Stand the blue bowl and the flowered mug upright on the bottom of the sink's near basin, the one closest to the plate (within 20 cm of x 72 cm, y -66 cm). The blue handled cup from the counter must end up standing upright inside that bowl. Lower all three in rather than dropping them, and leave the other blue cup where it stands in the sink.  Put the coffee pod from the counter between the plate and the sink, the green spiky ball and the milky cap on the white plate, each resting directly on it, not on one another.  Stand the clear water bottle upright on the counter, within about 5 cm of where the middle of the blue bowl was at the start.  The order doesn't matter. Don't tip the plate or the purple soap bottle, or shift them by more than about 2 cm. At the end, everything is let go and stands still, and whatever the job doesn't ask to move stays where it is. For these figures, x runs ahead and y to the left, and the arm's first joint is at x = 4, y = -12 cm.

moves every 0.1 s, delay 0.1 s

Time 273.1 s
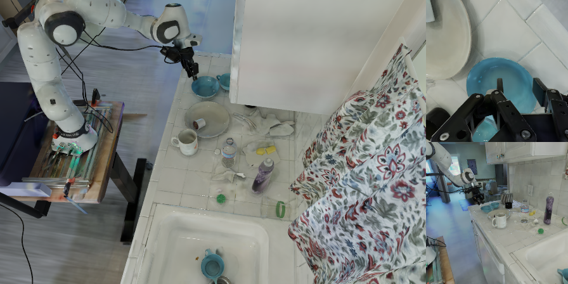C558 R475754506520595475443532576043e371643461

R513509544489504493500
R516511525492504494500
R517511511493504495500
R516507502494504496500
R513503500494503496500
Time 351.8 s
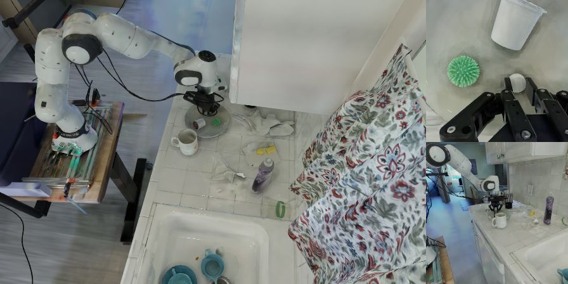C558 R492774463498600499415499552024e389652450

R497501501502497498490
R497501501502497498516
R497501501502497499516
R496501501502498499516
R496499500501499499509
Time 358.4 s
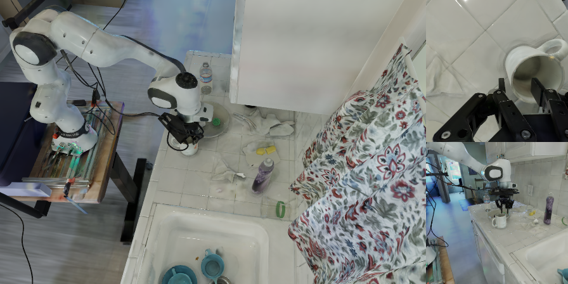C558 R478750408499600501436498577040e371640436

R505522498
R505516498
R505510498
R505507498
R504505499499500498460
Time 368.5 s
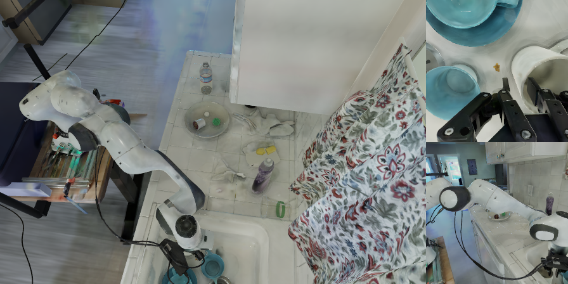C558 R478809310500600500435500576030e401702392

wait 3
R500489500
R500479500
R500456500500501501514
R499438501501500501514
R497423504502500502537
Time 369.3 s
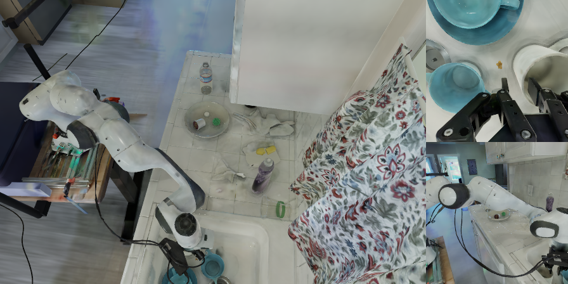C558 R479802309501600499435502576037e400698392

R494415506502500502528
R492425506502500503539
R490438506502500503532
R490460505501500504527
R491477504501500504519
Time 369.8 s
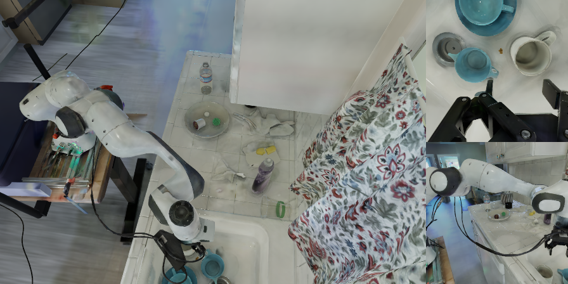C558 R481774309503600500435503576074e398685394

R491491503501500504510
R492498503501500504500
R493501502500500504500
R493500501500500504500
R494499501500500504500
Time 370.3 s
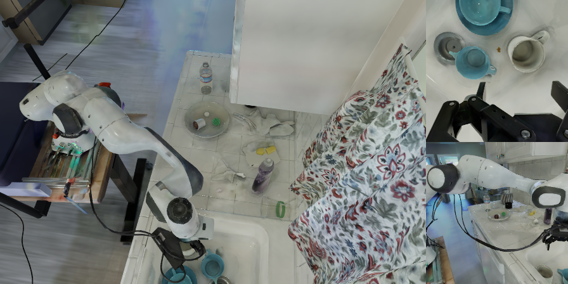C558 R480770309503600500435502576088e397682395

R494499501500500504500
R496498501500501503500
R499498500
R500498499
R502499499
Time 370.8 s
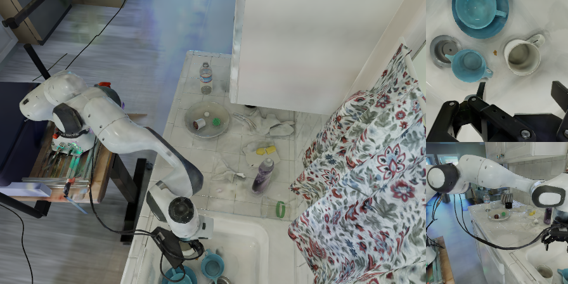C558 R478770310500600500435500576088e397682395

R502500499
R502500498
R502501498
R502502498
R501502498
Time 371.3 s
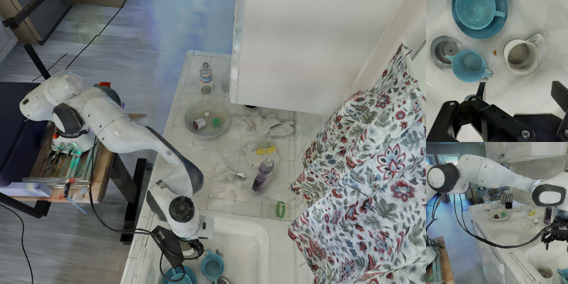C558 R478769310500600500436499577088e397682395

R501503498
R501503498
R501503498
R501502499
hold
hold
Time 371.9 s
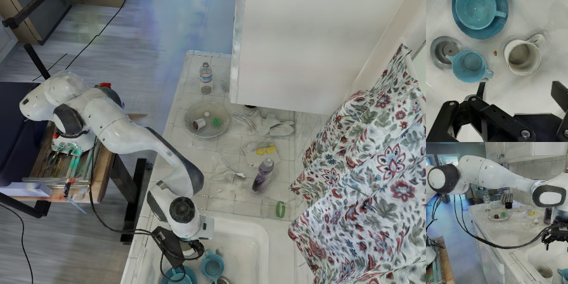C558 R478770310499600500436499576088e397683395

hold
hold
hold
hold
hold
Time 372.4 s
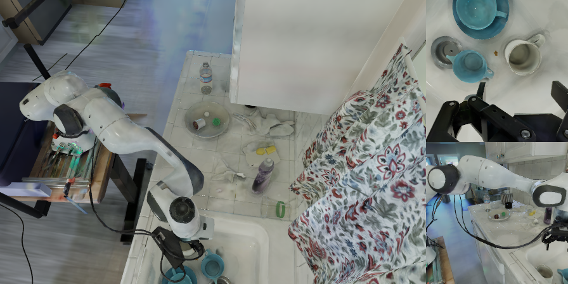C558 R478770310499600500436500576088e397683395

hold
hold
hold
hold
hold
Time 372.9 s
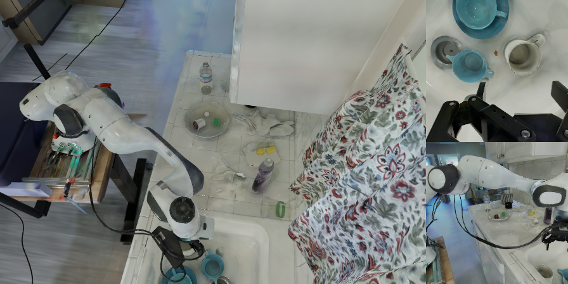C558 R478770310500600500436500576088e397683395

hold
hold
hold
hold
hold
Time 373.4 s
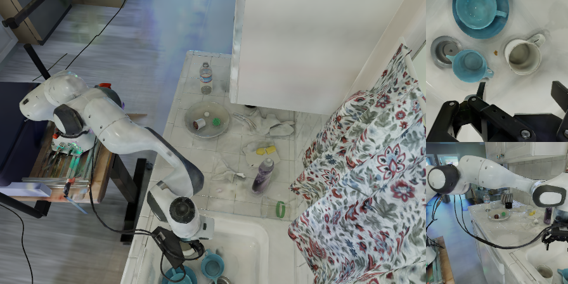C558 R478770310500600500436500576088e397683395

done
